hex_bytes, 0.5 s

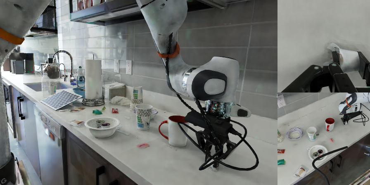R 261 347 574, 0 100 -1, -62 0 78, 31. Camera 366, 1 20 98, 100 -3 0

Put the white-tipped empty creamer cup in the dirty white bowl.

8098068007FC7FE816FFF
